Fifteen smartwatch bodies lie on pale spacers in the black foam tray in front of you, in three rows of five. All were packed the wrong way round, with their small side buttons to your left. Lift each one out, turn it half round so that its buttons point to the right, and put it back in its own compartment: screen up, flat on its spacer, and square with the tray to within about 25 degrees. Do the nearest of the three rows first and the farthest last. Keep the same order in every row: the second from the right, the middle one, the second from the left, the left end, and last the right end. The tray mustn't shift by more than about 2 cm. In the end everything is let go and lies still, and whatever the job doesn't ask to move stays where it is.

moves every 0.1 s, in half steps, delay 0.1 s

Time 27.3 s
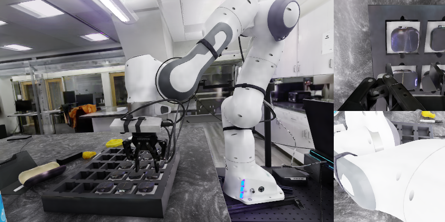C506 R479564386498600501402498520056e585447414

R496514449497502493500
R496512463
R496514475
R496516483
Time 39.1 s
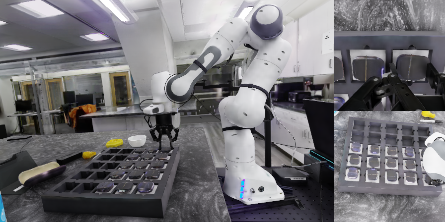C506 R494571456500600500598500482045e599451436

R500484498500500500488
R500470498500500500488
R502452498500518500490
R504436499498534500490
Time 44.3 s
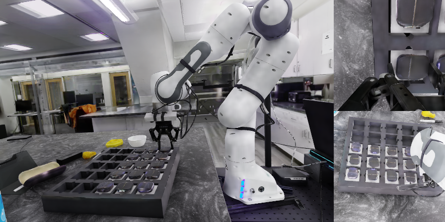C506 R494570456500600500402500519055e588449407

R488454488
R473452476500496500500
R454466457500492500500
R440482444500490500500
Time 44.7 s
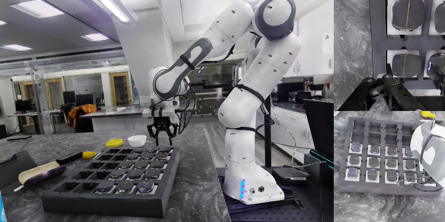C506 R491565454500600500402500518057e589450406

R452494454500492500500
R450504454498494498500
R448508458498494498500
R449508464
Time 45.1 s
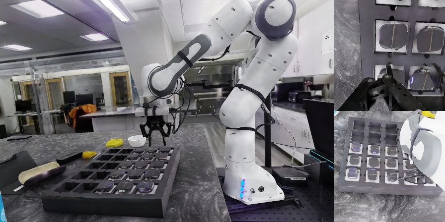C506 R484563447500600500401500513057e588449408

R451514466498494500500
R454520473
R461524478
R468528485500498500500
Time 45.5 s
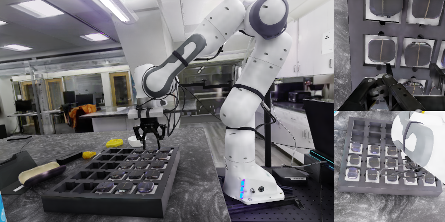C506 R479564441500600500401500511057e583447410

R475528492
R481528495
R484526500
R488520502
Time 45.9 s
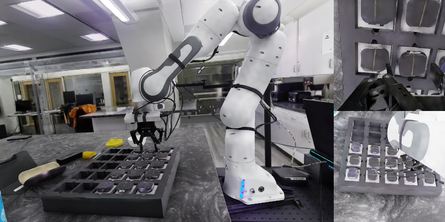C506 R476567439501600500401501510057e578446412

R489518504
R489518504502498502500
R489518504
R491514505
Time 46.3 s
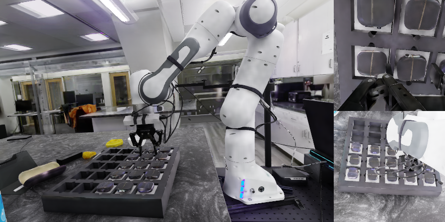C506 R475569438501600499400501510057e576446413

R493512505
R495508507
R495506507
R495506507
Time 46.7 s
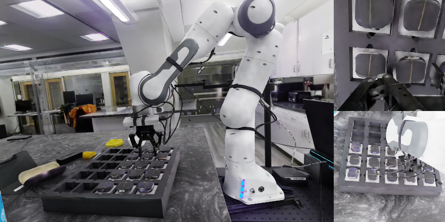C506 R475570438501600499400501510057e575446414

R495506507
R497506508
R501504506
R503504507
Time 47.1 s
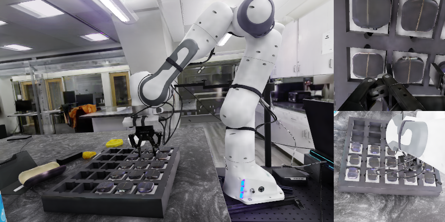C506 R474571438500600499400500509057e574446414

R503502507
R503500505
R503500505
R503500505
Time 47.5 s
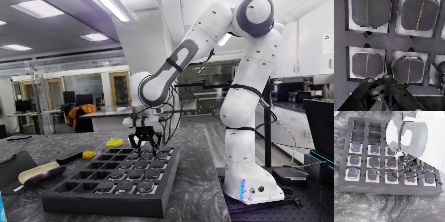C506 R474571439500600500400500509057e574446414

hold
hold
hold
hold
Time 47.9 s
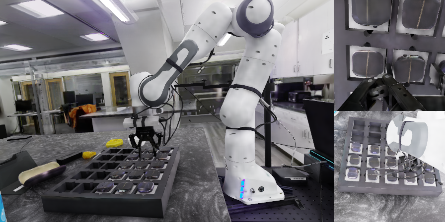C506 R474571439500600500400500509057e574446414

hold
R500498500500500500476
R500498500500500500476
R500498500500500500478
R500498500500500500488
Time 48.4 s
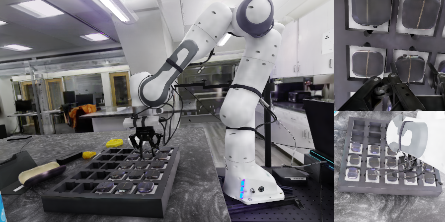C506 R474571439500600500400500509044e574446414

R500482500500500500489
R500468500500500500489
R502450502500482500490
R502436502500466500490
R502446502498422498490
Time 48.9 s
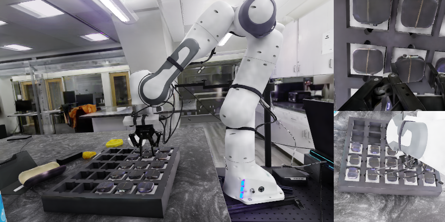C506 R474568439500600501400499506044e576446413

R502462498496386497490
R505480495497362495490
R503492492497352495490
R503496490497346495490
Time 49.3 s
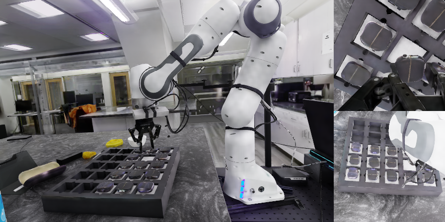C506 R474563441499600502410500456044e580446414

R503498490495344495490
R503502490495342495490
R503504492497342493490
R503506492497342493490
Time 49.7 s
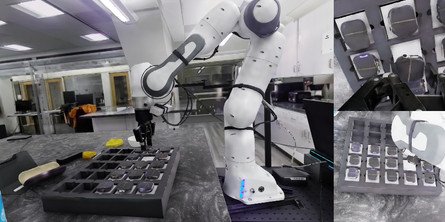C506 R474562440498600502467501406044e582446419

R503506492497342493490
R503506492497342493490
R503506494497342495490
R501506494497342495490
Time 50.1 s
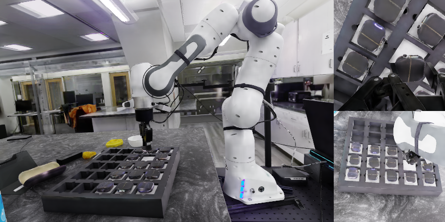C506 R474562440498600502543502410044e583446424

R501504494497342495490
R501518494499372496490
R501528494499406496490
R501532494499436496490
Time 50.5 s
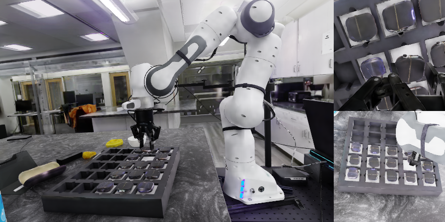C506 R474563440498600501592502460044e583446429

R499534496497460495490
R494532497496476497490
R492530497496486499490
R492528497498490500490
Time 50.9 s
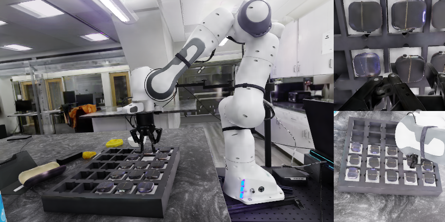C506 R475566440500600501597500478044e581446430

R494528497498492500490
R494528497498494500490
R494522497498494500490
R494516497498494500490
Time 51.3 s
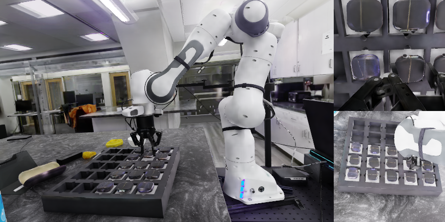C506 R475569440500600501598500479044e579445430

R492512497496494499490
R492508497496494501490
R492508497496494501490
R494506497
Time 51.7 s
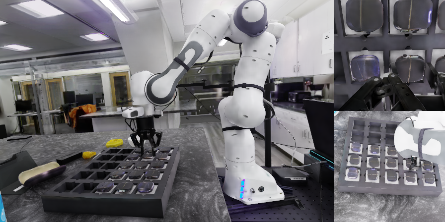C506 R475570440500600501598500480044e578445430

R496506497
R498502498
hold
hold
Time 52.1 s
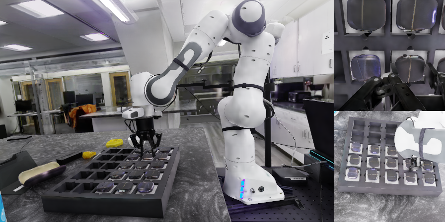C506 R474571440500600500598500482044e577445431

hold
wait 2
R498496500500502500514
R498494500500502500512
R498478500500500500512
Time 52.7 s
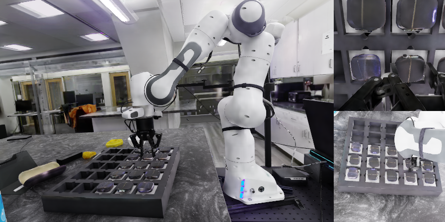C506 R474571439500600500598500482048e577445431

R500462500
R498456475
R497454451
R496466422
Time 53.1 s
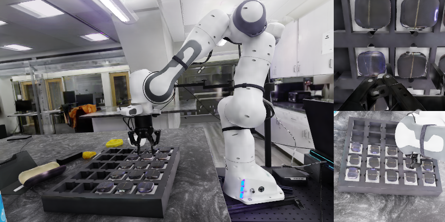C506 R472568439499600499598501482056e578445431

R495478410
R497490415
R499502429503504496500
R498508445503504494500
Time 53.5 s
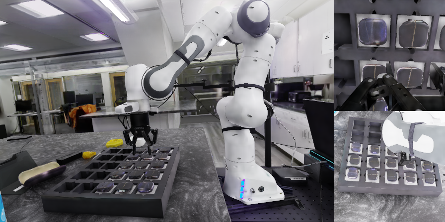C506 R470564426498600499599502484056e578445431

R498514457503504494500
R496514471503504494500
R497520481503506496500
R496522489504506499500
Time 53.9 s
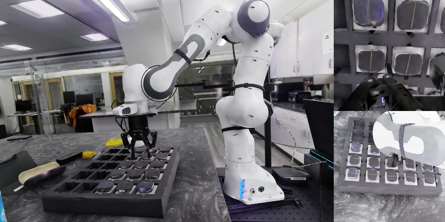C506 R470565420499600498599500485056e577445430

R497524493504506499500
R499526494504506499500
R501526494502506498500
R501528494502506498500
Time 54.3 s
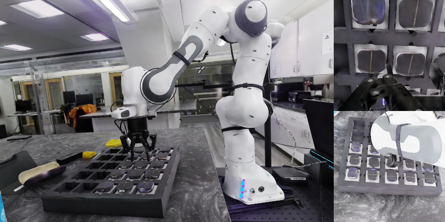C506 R470568419500600499599500485056e574445430

R503524496502506498500
R503520496
R505514497
R505510495
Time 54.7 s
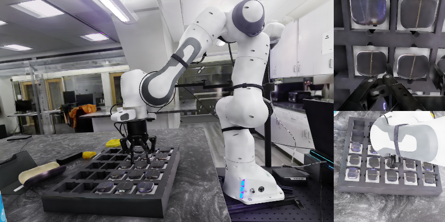C506 R469570419500600499599500485056e572445429

R505508495
R505506495
R505506497
R504506499
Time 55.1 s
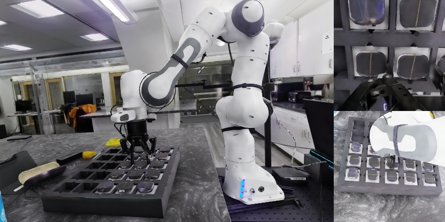C506 R469570419500600499599499483056e572445429

R502504500
hold
hold
hold
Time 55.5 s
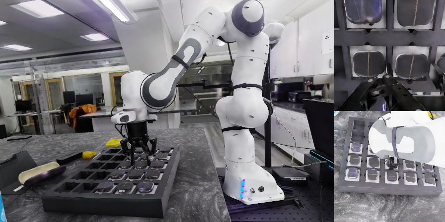C506 R470571418501600499598499482056e571445429

hold
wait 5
R500500502500500500476
R500500502500500500476
R500498502500500500479
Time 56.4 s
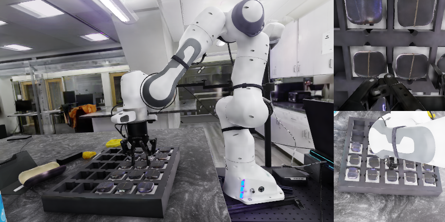C506 R470571419501600500598499483049e571445429

R500498502500500500488
R500484502500500500489
R500468502500500500489
R503450505500516500490
R509434509500534500490
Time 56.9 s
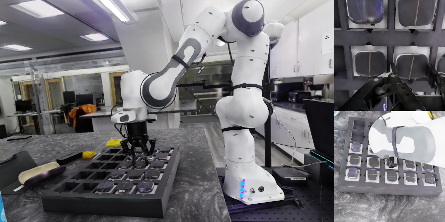C506 R469570419500600500598500482044e572445429

R511442508500576500490
R511456506500612500490
R512474500500638498490
R513486496498650498490
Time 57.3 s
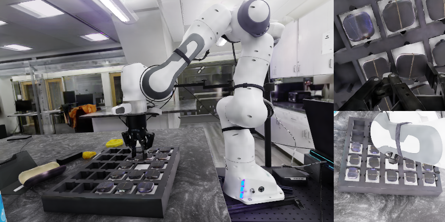C506 R469564420499600501584502446044e576445428

R513492494496656497490
R511492494496658497490
R511492494494660497490
R511492494494660499490
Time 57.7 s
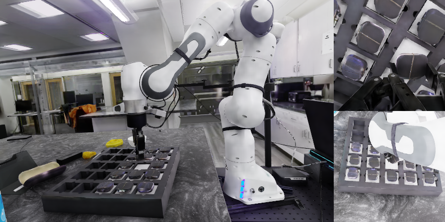C506 R469564421499600502521502402044e577445425

R509492493496660499490
R509490493496660499490
R509490493496660499490
R511490494496662499490
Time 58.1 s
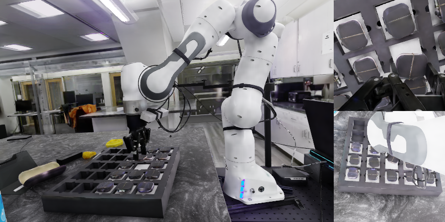C506 R469564421499600501443501418044e577445421

R511490494496660497490
R511490494496660497490
R511502492496628497490
R509510491496594497490
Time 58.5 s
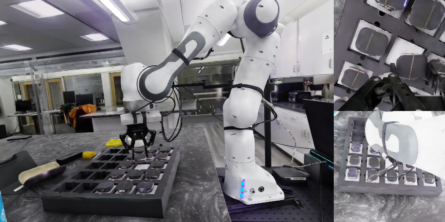C506 R469564421499600502401499484044e577446417

R509516491494562497490
R509520491494536497490
R507524491494520497490
R505524491496510497490
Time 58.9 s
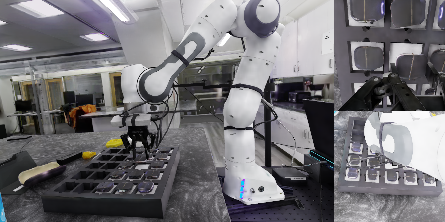C506 R470566421499600502401499516044e576446416

R503524490496506499490
R501522490
R503522492
R503518492
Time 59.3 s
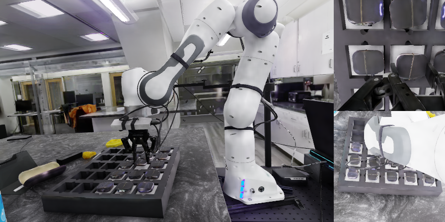C506 R470569421499600502402499518044e575445416

R503512492
R501508492
R501504492
R501502492
